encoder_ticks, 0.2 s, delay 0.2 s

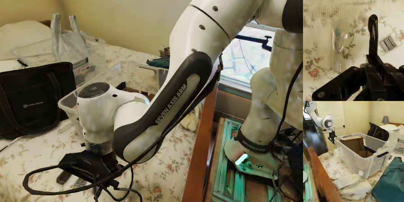R joints 35 23 6 -122 6 145 120, 436 390 171, -3 8 -100, 100 10 -2, 8. Camera 211 571 716, 32 -72 -62, -89 -45 5
2443,2313,2118,663,2119,3700,3416,8

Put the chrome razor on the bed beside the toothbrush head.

2451,2411,2106,663,2113,3813,3426,0
